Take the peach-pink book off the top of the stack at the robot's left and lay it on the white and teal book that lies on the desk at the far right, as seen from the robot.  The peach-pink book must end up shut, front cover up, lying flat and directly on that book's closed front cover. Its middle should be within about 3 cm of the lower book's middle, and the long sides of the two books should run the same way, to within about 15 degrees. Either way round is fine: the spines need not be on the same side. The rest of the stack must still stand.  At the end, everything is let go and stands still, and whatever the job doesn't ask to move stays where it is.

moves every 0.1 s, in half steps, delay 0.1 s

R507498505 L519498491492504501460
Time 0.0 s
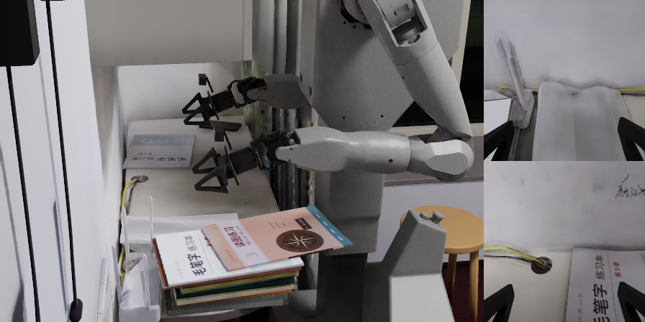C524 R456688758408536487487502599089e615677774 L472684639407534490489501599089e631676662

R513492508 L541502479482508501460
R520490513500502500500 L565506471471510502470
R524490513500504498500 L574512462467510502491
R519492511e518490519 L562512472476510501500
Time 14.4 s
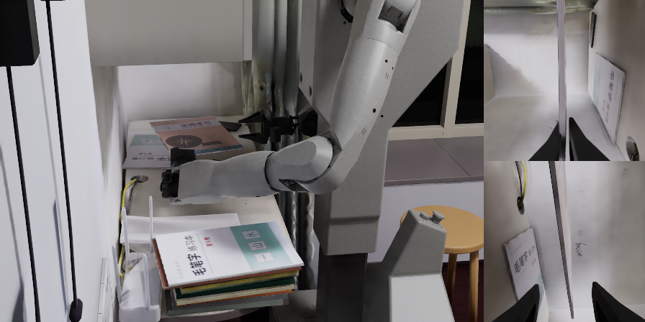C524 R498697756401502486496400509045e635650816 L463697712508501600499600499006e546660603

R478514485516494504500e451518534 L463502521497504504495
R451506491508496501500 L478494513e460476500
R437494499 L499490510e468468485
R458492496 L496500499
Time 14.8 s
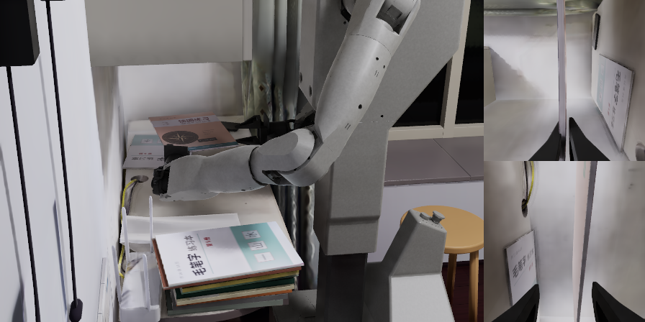C524 R494700754402502483498400500045e629652820 L460698716512500599499600500006e538657606

R470498498e468516510 L485492492
R476504499e468512514 L485490492e480474487
R476506497 L502504502e474470486
R476498501 L502508500
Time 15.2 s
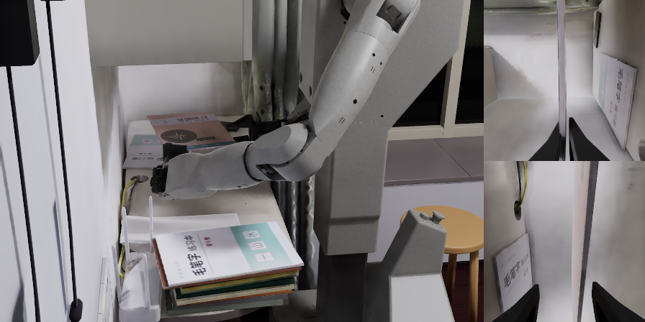C524 R488699752402501483499400500045e623656820 L459697716511501599498600500006e534654604

R480500499 L492492497
R482502500 L496496499
R482504500e479508507 L506506501e475470489
R482502500e477508509 L504506501e473468488
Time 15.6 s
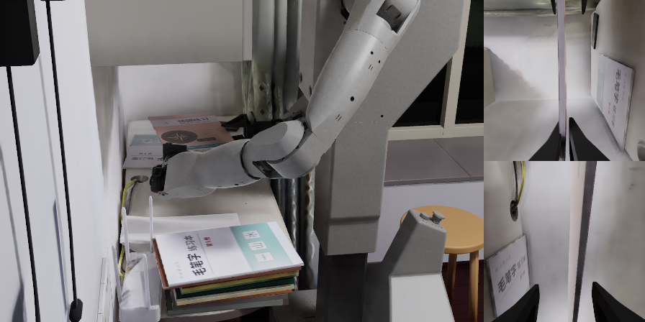C524 R484698752401500483500400500045e620658821 L459697716511500599498600500006e532651603

R488500498 L495498495
R494502501 L486486496
R498504502
R500504502 L512512502
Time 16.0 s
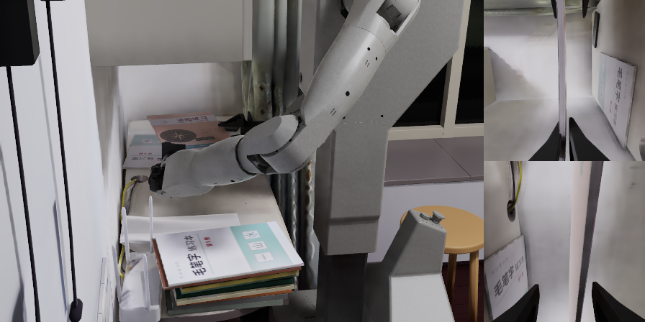C524 R483698752401500483500400500045e618659821 L457696715511501599497600500006e530649602

L510510501
L504504501
L494494499
L496494499
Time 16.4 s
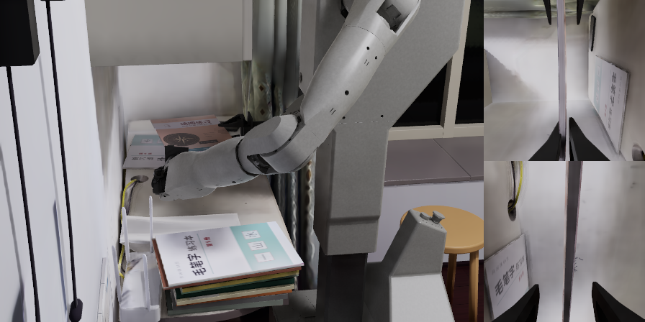C524 R483698752401500483500400500045e618659821 L460698716512502599498600499006e530649602

hold
hold
hold
hold
R498500500500500500460
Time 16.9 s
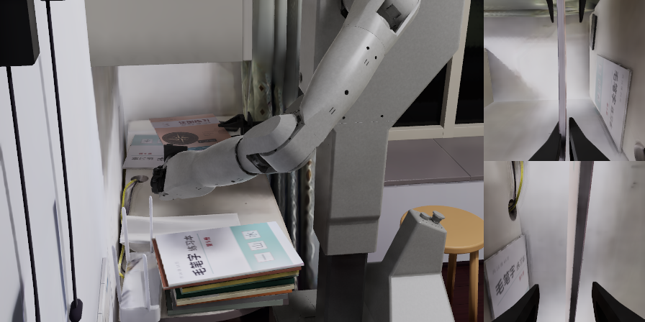C524 R483699752401500483500400500045e618659821 L459698716511501599498600499006e529648602

R500500500500500500460
R500500500500500500469
R500500500500500500490
R500504502500500498495
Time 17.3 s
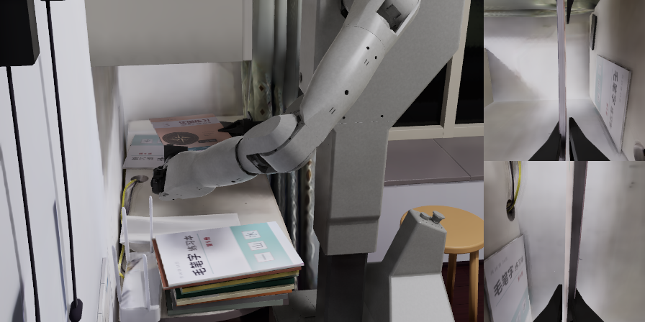C524 R482698752401500483500400500005e618659821 L459698716511501599498600499006e530648602

R500504502500500498495
R500504500500500498495
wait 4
L500500502500500500540
L500500500500500500540
L500500500500500500540
R500490500 L500504500498500500526
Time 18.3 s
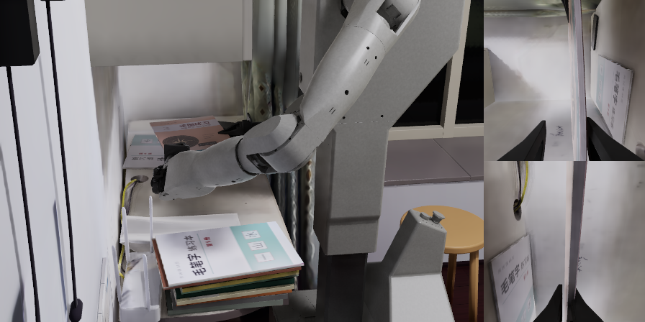C524 R482700752401503483497400500005e618659821 L459697716512500599498600500041e530648602

R500486498 L500508498496500499513
R500488498 L500508498496500499505
R498488498 L500508498
R498492498 L502506500
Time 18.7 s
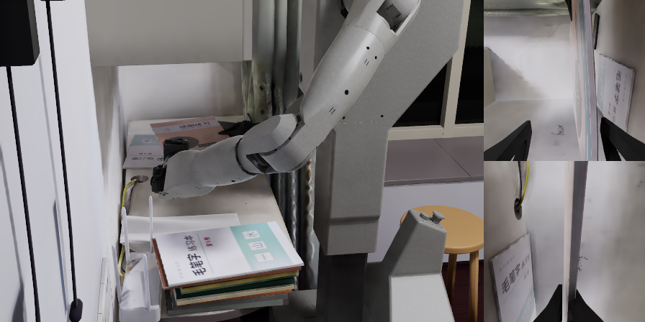C524 R483700752401503484498400500005e618659821 L459696716511500599498600500059e529648602

R500494500 L502504500
hold
hold
R493500521
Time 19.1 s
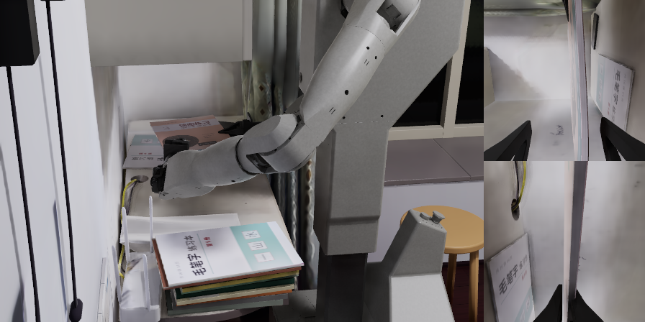C524 R482699752401502484498400500005e618659822 L459697716511501599498600499059e529648602

R486500542
R475502565500502498495
R470508573503504496495 Le486484496
R473510567 Le482482496
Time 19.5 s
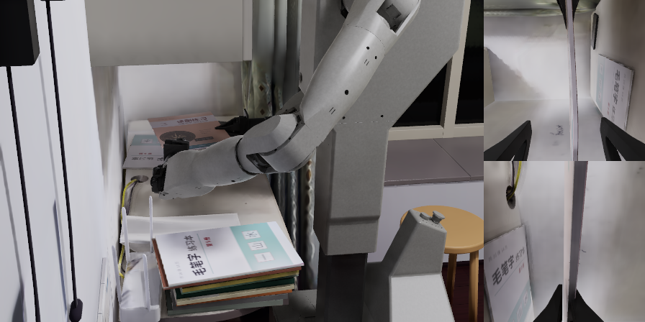C524 R478699763401502485498400500005e616657825 L459697716511501599499600499059e529648601

R464516558502510488495 L494496497
R454520556503518480495 L492492497
R456516544502518482495e471512506
R446502541504518488495e461516505 L506508499
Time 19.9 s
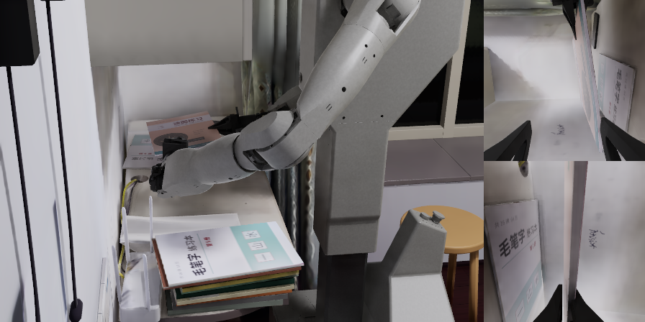C524 R472704773401514495486401499005e613657827 L458696716511501599497600499059e528646601

R439506544504518486495 L504504499
R441510544502518486495
R446516543502516488495
R454524538501512490495
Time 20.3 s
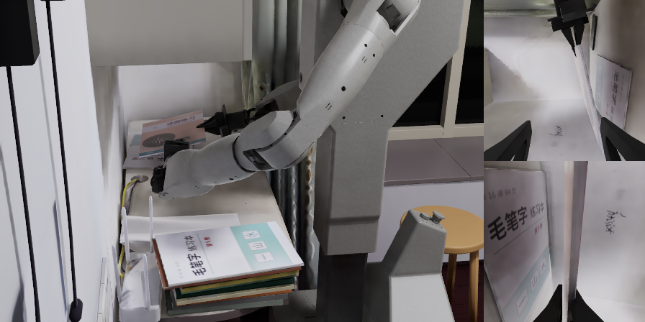C524 R463706780403523505477403499005e607660827 L459697716511501599498600499059e528646601

R461526535503510492495
R474514525503506496495 Le492492499
R479514519 Le492492499
R484518516e496512485
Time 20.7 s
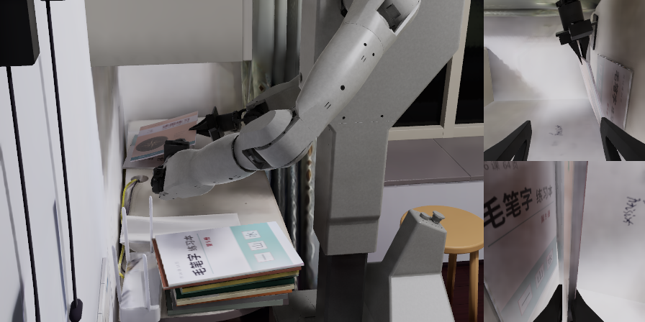C524 R457710786404527510473404499005e602663826 L460698716512502599499600499059e527645601

R485522518e496512485 L496498501
R488518516
R489512509 L502504500
R489510509
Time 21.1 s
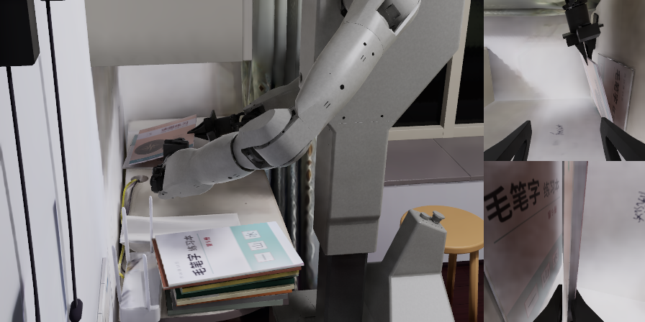C524 R456714788404527511472404499005e602664825 L459697716511501599498600499059e527645601

R489510509
R488512511
R489510509
R491504507
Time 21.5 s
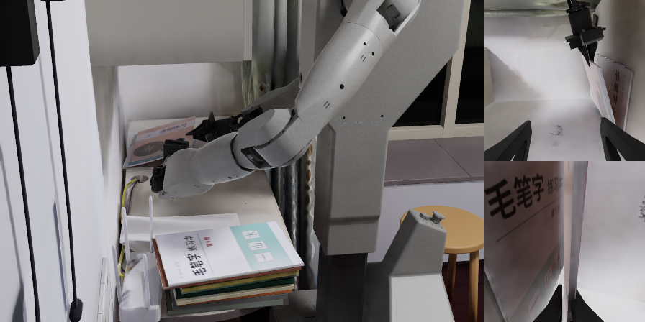C524 R454717790404527511473404498005e601665824 L459697716511501599498600499059e527645601

R495500503
R497500504
R497500504
R497500504
R497500504
hold
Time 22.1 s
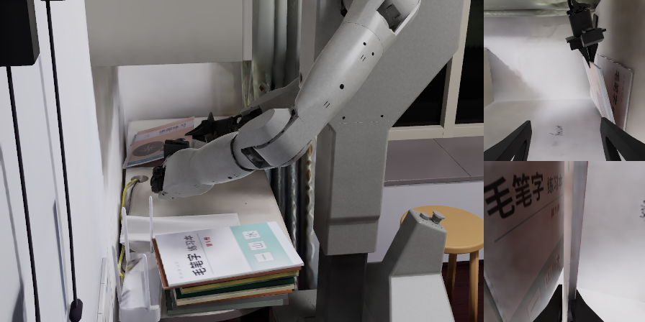C524 R454717790404527511473404499005e600665824 L459697716511501599498600499059e527645601

hold
hold
hold
R498500500501500494540
R496500499499500490540
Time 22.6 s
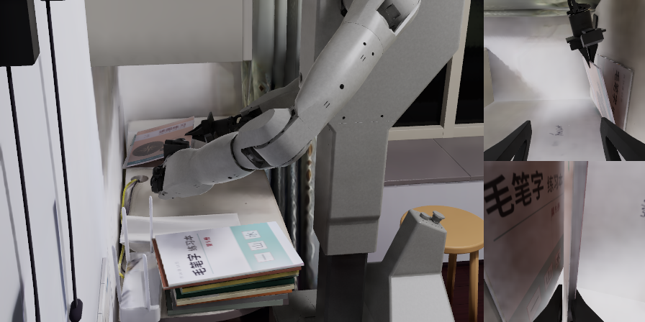C524 R454717790404527511472404499009e600665824 L459697716511501599498600499059e527645601

R494500499500500488540
R494500501502500488540
R494504499502500486540
R496504497500500486528
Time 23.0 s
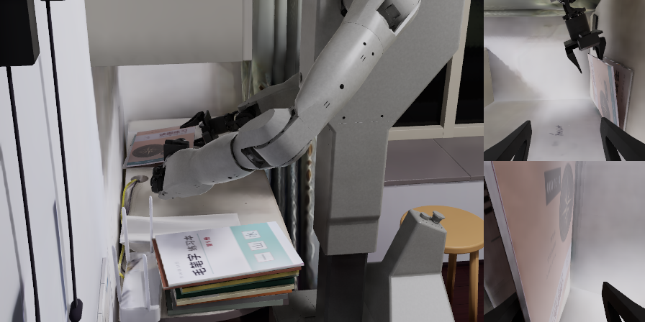C524 R452717791407535511465406499070e598664826 L459697716511501599498600499059e527645601

R498504498500500486511
R498506498500500486500
R502508498500500486500
R504506499502500486500
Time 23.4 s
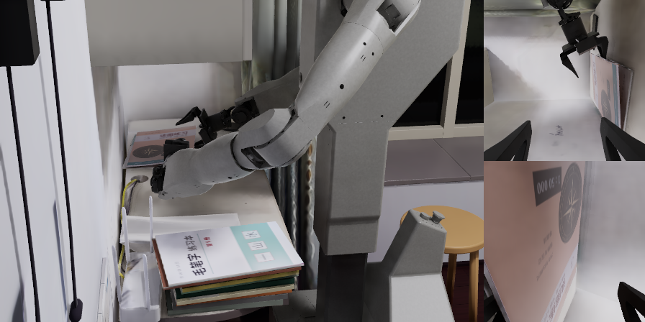C524 R451717791411544511456410499089e595663829 L459697716511501599498600499059e527645601

R522504499501500492500
R536504499
R559504500
R574508502501500494500e562478503
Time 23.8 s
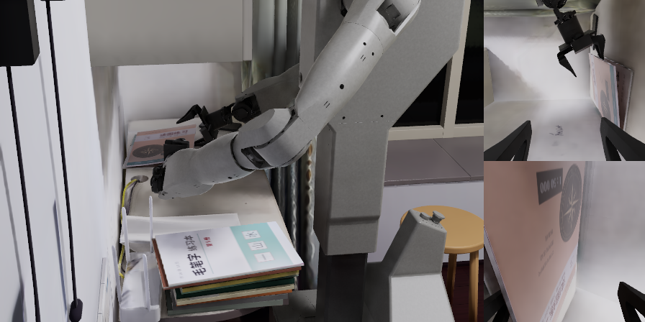C524 R454716790411545511455411498089e596661831 L459697716511501599498600499059e527645601

R580488503e570468506
R582472503
R577458501499500494500
R568448503499500494500
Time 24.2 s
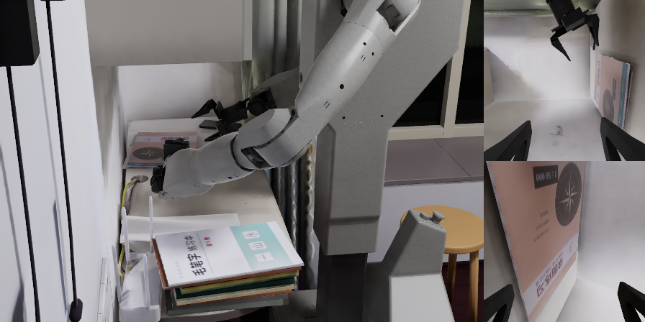C524 R466710791411545511455411498089e607656833 L459697716511501599498600499059e527645601

R540468503
R522498499e518490500
R512516500501500494500e509502493
R512514500
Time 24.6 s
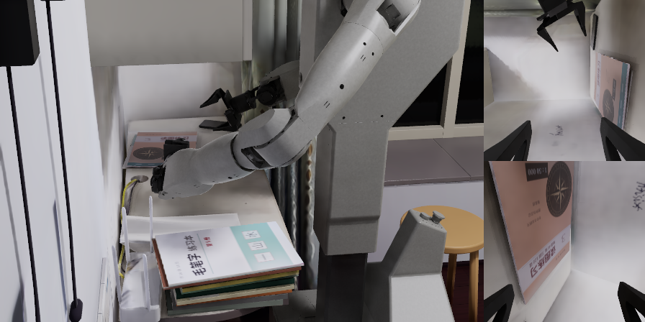C524 R472702791411545511454411498089e612650837 L459697716511501599498600499059e527645601

R508512499
R508510501
R506508501
R506506501
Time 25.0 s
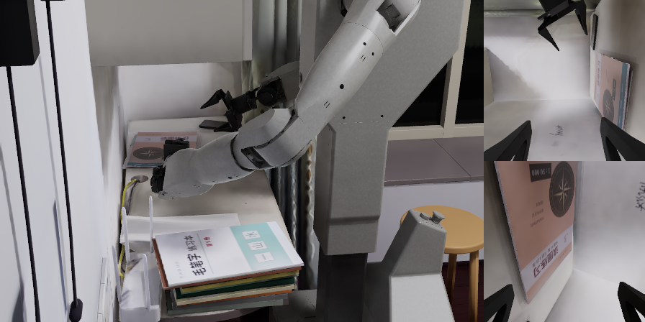C524 R472703791412546511454411498089e613650836 L459697716511501599498600499059e527645601

R504504501
hold
hold
hold
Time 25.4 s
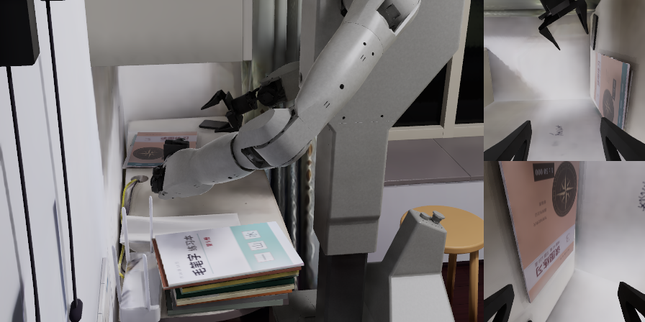C524 R473703791412547511453412498089e613650836 L459697716511501599498600499059e527645601

hold
hold
hold
hold
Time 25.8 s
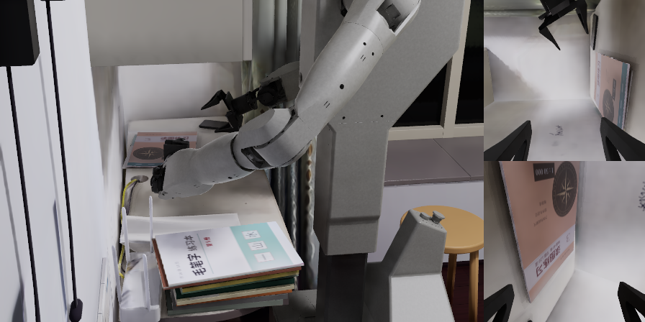C524 R473703791412547511453412498089e613650836 L459697716511501599498600499059e527645601

hold
hold
hold
hold
